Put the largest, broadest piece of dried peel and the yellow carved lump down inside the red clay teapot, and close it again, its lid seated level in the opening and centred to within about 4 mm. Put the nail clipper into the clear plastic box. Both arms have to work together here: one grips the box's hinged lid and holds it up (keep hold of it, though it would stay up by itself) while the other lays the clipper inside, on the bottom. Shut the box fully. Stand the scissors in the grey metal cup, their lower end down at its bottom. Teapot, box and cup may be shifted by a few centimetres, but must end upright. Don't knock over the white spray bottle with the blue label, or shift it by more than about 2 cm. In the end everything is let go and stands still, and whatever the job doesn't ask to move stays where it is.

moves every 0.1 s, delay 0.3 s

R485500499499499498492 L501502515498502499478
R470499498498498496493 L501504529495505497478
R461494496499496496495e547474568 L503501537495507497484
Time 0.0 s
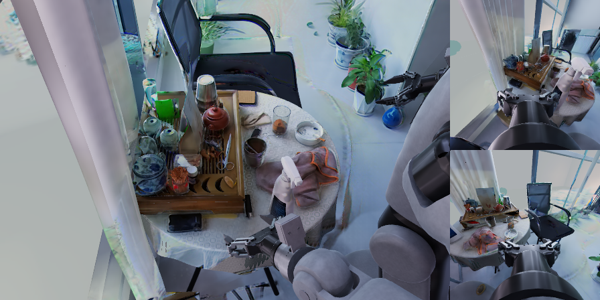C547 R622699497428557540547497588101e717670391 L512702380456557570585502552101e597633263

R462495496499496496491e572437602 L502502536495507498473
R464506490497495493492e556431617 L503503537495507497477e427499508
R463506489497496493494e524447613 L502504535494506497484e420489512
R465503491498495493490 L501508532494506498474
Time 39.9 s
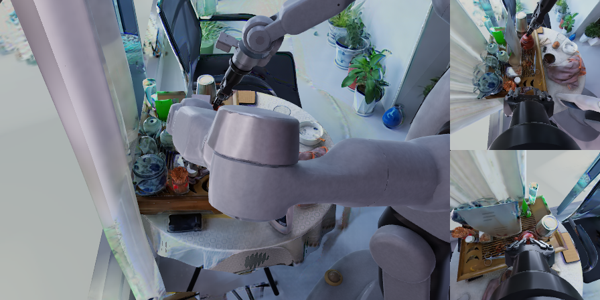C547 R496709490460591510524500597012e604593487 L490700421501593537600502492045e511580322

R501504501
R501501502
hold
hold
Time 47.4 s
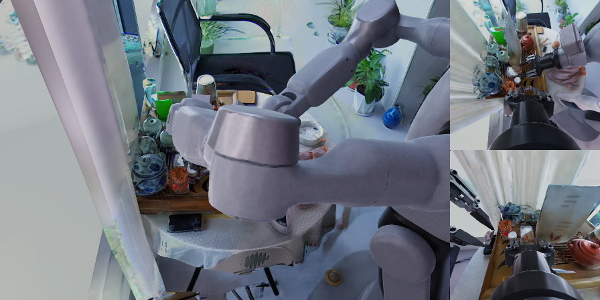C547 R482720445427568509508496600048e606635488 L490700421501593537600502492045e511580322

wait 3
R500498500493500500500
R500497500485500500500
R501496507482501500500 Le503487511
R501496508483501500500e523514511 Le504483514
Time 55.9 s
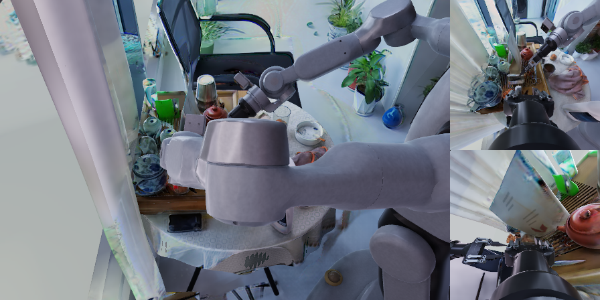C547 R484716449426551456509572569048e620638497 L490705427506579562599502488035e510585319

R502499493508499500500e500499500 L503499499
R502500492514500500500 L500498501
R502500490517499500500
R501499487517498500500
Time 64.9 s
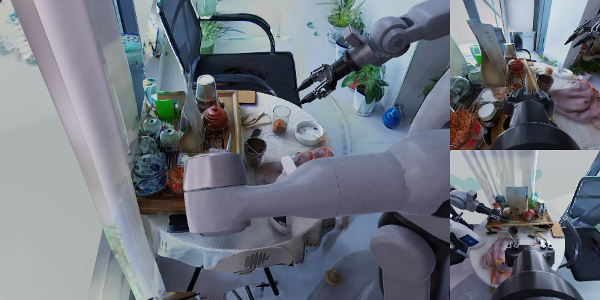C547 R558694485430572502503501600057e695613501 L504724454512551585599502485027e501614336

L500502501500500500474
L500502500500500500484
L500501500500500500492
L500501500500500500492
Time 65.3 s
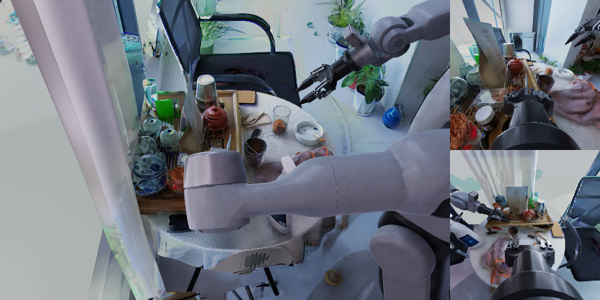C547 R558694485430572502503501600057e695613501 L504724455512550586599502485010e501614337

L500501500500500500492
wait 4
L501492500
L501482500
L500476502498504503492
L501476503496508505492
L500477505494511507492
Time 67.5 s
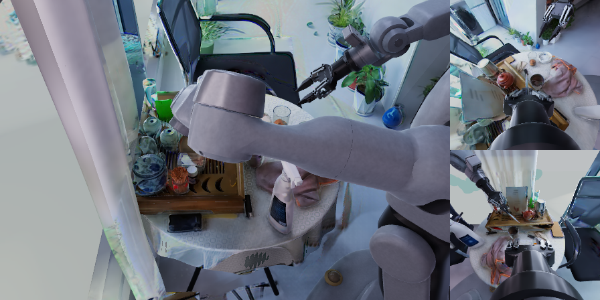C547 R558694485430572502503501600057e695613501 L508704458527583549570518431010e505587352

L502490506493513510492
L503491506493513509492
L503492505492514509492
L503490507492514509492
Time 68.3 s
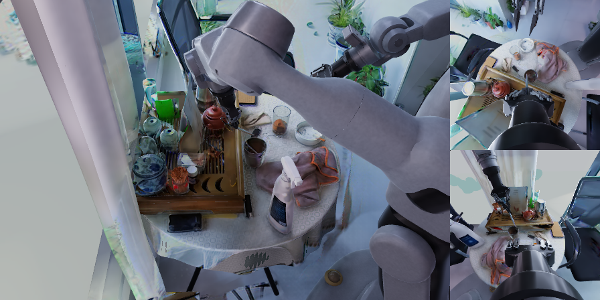C547 R558694485430572502503501600057e695613501 L511699461516597518533512406010e513577374

L503490508493514509492
L502493505496508505492e505499510
L500495503e498503499
L499498501
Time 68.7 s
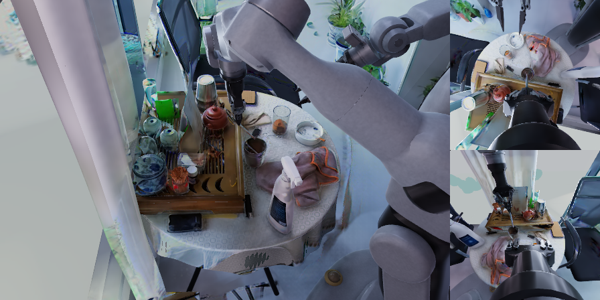C547 R558694485430572502503501600057e695613501 L513697463506600503512502401010e518575383

L499497502
L499498501
L499498501
L499498501
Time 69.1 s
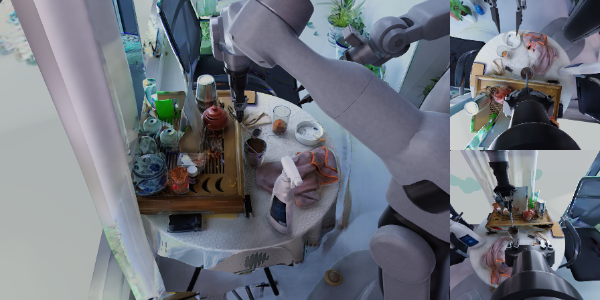C547 R558694485430572502503501600057e695613501 L513696464504600502511502401010e519576386

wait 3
L503513500
L505526499
L508534496
L508529497e489524501
L506522498e488523498
L506517499
L505514500
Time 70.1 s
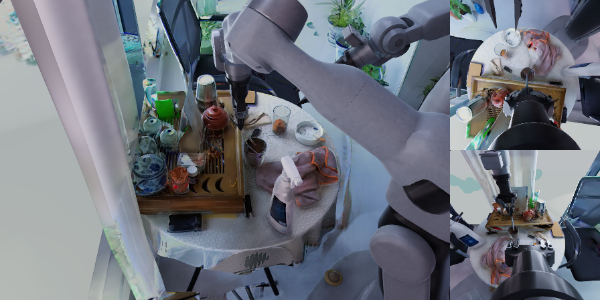C547 R558694485430572502503501600057e695613501 L514706464503600502510502401010e517581387

L504512499
L503511499e495513499
L503510499e494514498
L503508499
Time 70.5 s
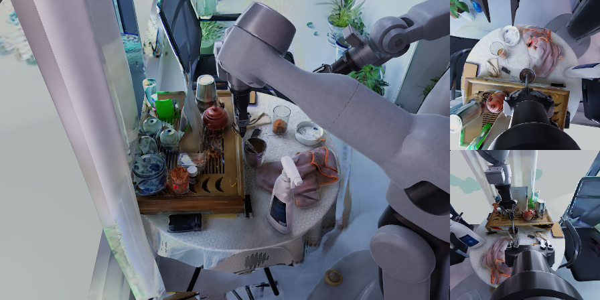C547 R558694485430572502503501600057e695613501 L516712464504600503511502401010e514587387

L502506501
L501507500
L502507500
L502505500500500500519e497509499
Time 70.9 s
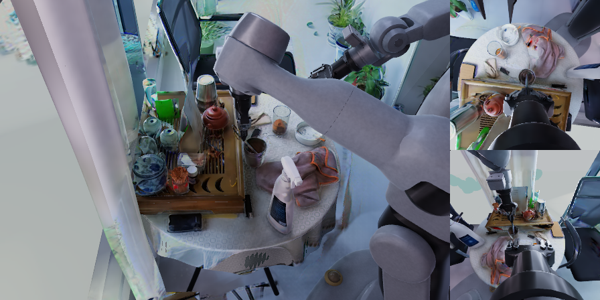C547 R558694485430572502503501600057e695613501 L517715463504600502510502401010e513591386

L501503500499500500519e497508498
L501502499499499500516
L501501500500500500505
L502501500
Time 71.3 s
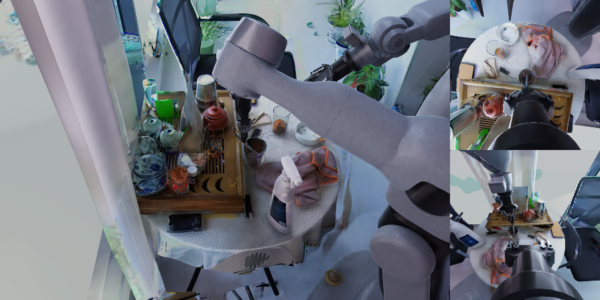C547 R558694485430572502503501600057e695613501 L517716463504600502510501401023e512592386

L502501500
hold
hold
hold
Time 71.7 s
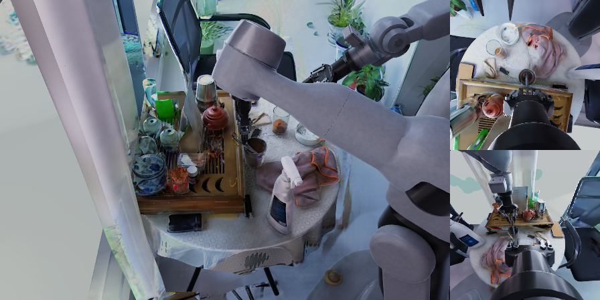C547 R558694485430572502503501600057e695613501 L517716463504600502510502401027e512592386

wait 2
L504490500
L507479501
L507467502501499500509
L506464501500499500509e498487487
L505459500500500500520e497488485
L504456501501500500516
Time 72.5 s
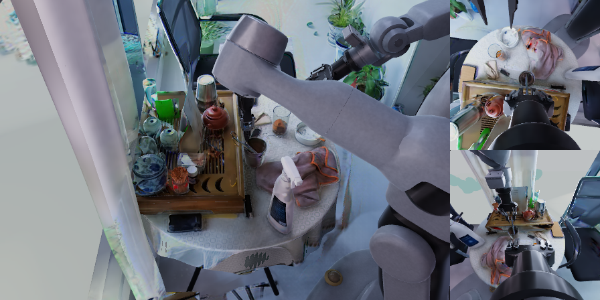C547 R558694485430572502503501600057e695613501 L519709464504600502511502401029e512589384

L501472502501500501511
L501492501
L501501498
hold
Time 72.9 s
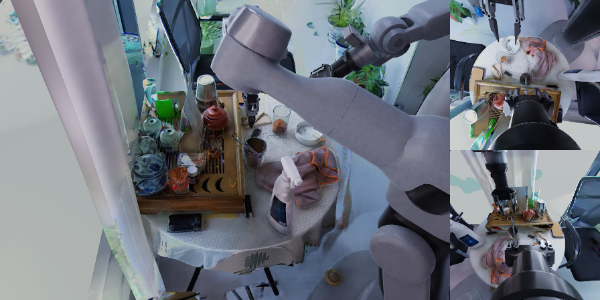C547 R558694485430572502503501600057e695613501 L521694464504600503510502401049e512584380

hold
hold
hold
hold
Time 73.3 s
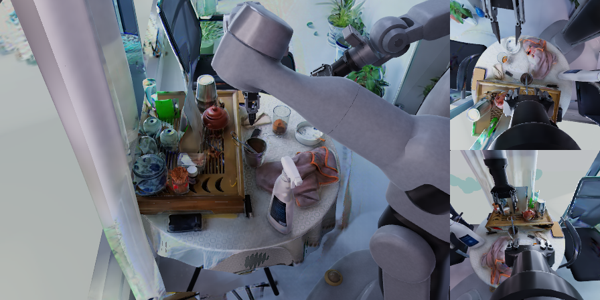C547 R558694485430572502503501600057e695613501 L521694464504600502510502401049e513583380

hold
hold
hold
hold
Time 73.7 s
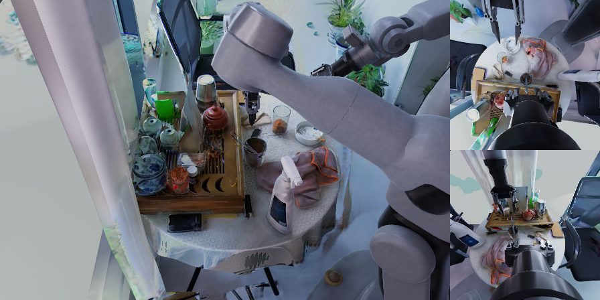C547 R558694485430572502503501600057e695613501 L521694464504600502510502401049e513583380

hold
hold
hold
hold
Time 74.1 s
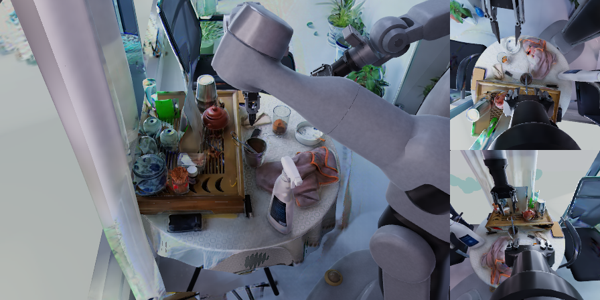C547 R558694485430572502503501600057e695613501 L521694464504600502510502401049e513583380

done
